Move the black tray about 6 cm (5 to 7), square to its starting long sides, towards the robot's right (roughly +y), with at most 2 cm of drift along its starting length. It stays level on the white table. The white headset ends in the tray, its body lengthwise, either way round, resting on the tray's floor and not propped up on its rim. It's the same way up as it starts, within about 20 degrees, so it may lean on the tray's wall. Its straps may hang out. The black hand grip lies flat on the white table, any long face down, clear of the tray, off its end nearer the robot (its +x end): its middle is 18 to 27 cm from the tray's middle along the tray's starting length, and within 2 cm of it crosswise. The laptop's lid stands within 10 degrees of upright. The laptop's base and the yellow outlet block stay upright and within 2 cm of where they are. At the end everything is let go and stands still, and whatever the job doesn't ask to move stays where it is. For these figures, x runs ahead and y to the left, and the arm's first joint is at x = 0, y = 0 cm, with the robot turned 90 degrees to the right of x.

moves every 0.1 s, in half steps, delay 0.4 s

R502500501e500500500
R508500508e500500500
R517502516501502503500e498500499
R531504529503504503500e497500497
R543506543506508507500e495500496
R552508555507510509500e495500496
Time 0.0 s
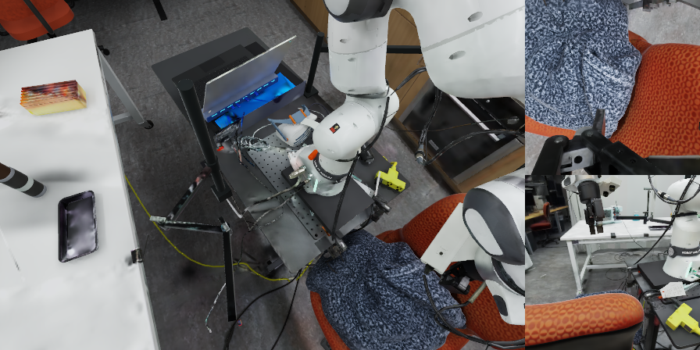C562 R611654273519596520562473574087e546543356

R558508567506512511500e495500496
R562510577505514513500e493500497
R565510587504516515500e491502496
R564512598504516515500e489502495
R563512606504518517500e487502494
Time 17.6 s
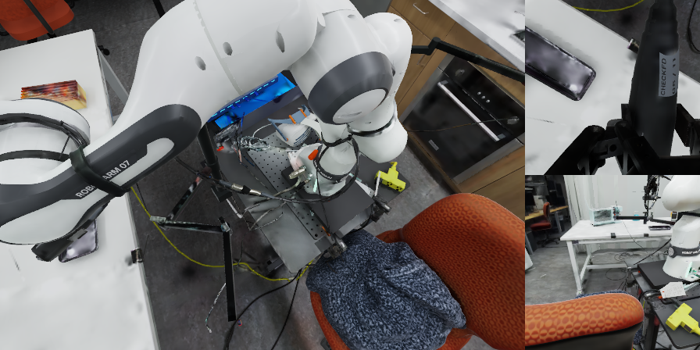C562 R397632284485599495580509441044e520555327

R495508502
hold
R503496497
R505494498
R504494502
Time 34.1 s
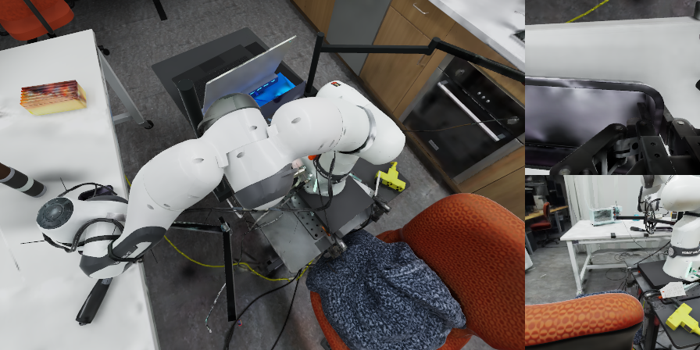C562 R371708287477597499535507407013e492596311

R498408499500500500509
R499372502
R519344512502500496517
R539332526502500494515
R559330539503498493530
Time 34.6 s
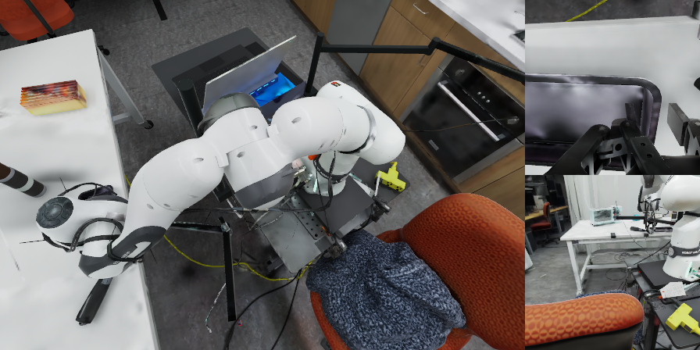C562 R370706287476597498535507407037e492595311

R572332549505498493520
R575352548506498492527
R574372545506498492521
R563404536506498492517
R552428531507498494508
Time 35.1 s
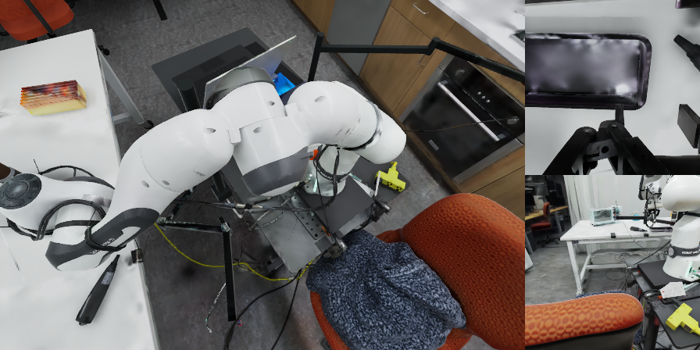C562 R370680288474596496535506406058e498582313

R539456526507498494505
R528476521509500495500
R520486520508500497500
R514488517508500497500
R512486518508500497500
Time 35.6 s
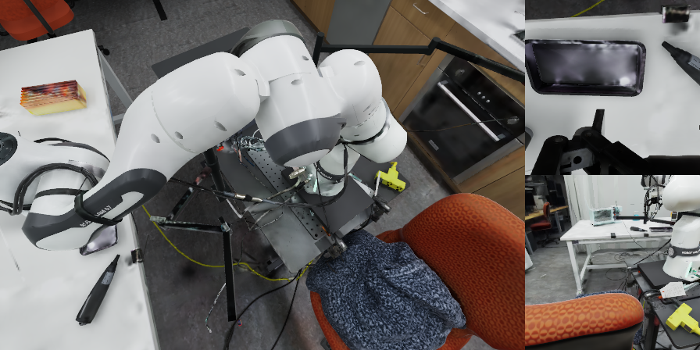C562 R378660292475597495535504407088e507568318

R508482517507500499500
R510482513505500498500
R508486508
R507492503
hold
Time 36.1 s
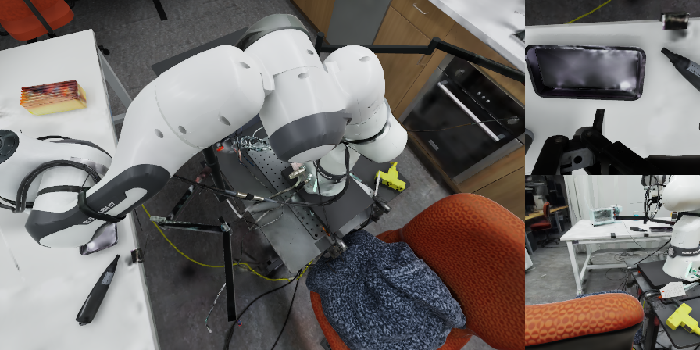C562 R380660294476597496536505407087e509566319

hold
R498506499
R498504499
R496502500
R496500500
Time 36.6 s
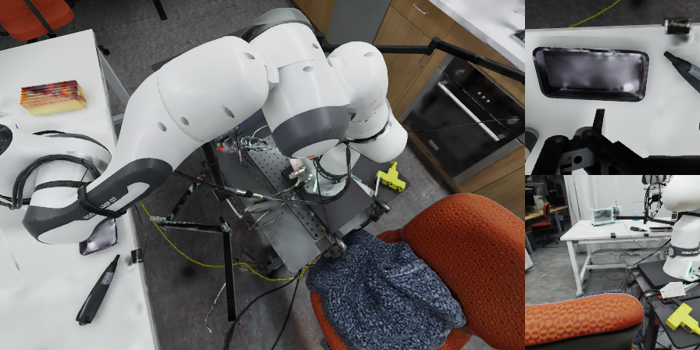C562 R381657295477597498536507407087e510565320

R494500499
R494500499
R494500499
R494500499
R496502505e499504497
R497502516504500500500e499502497
R499504537509498500500e502502494
R504506561515496496500e505500493
R513506584520494494500e508498491
R518504608524490491500e511498490
R526498627528488490500e514496489
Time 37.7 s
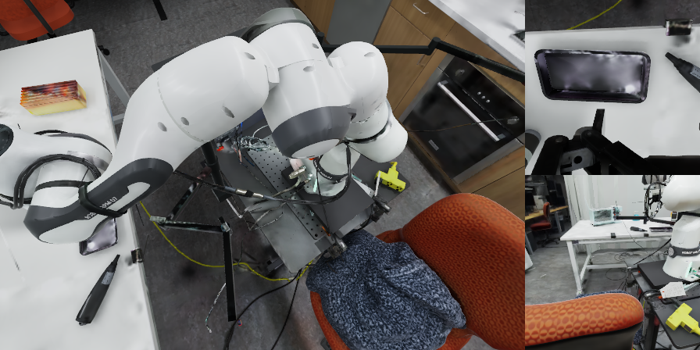C562 R381657296477597499535507407087e510565320

R531490644530486487500e518494488
R541480657532486486500e521492487
R550468666531488483500e524490484
R560454672532488481500e529488484
R572442675531488479500e533486484
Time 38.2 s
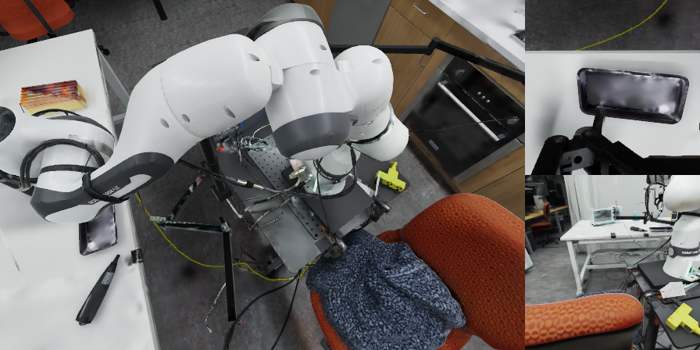C562 R383656315481597512537518409087e512564319

R583428676529490478500e538484484
R594418674525490478500e541482485
R606408668521492476500e546482485
R618402660517492477500e549480487
R629400650512494477500e554480486
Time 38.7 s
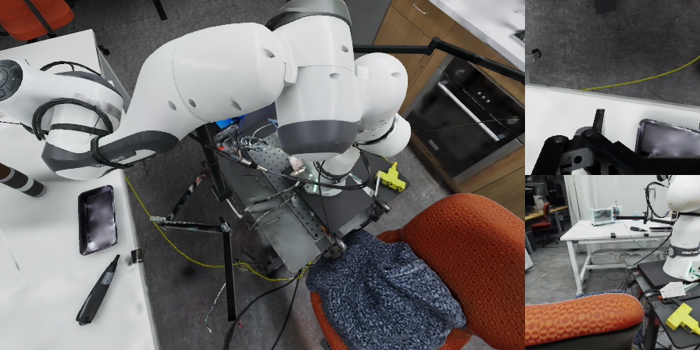C562 R394647350491595531542532415087e517561317

R638400639508494477500e558478488
R646402625504494480500e561480490
R651408609499494482500e565480491
R654414593495494482500e567480492
R653424580491494485500e566482494
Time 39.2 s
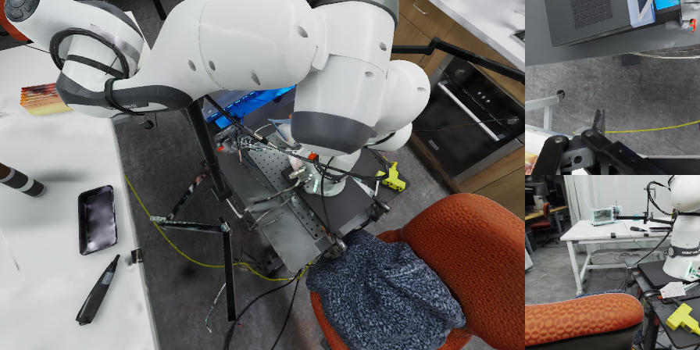C562 R416629385505591542547535419087e526556317

R650434567487492485500e565484496
R646444555485492489500e564486497
R638454543482492492500e563488497
R630462532481490494500e562490499
R616468524480490496500e557492499
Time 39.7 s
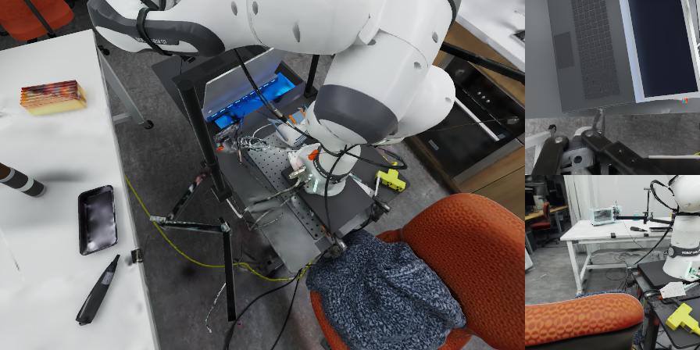C562 R448614409517591538549526416087e537552318

R604474517481488498500e553494499
R587478510483488499500e549496497
R575480504486488503500e545498498
R556482501488488502500e537500494
R540480498492490503500e532502492
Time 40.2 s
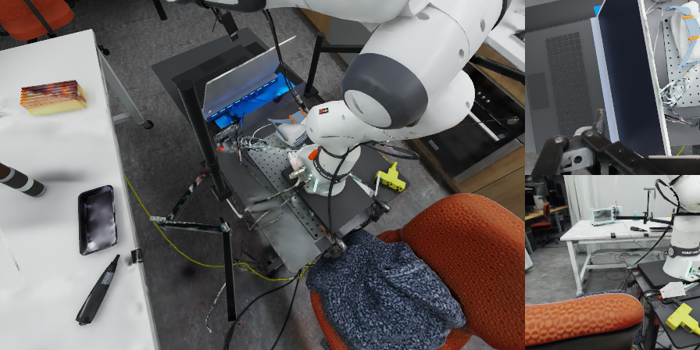C562 R477609419524594524550510414087e548549320

R521478496497490503500e522502490
R506476496500490504500e516504487
R496474494502490505500
R493472495505492504500
R491470496505492504500
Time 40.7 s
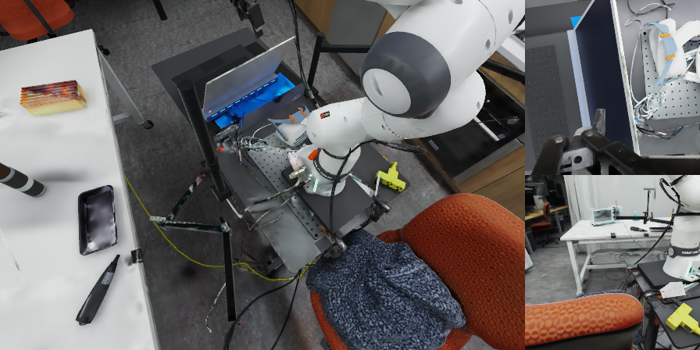C562 R492610421525596514551499414087e554547322

R493470497505492504500
R492470499505492504500
R492472499505494504500
R492478499503496503500
R491486500
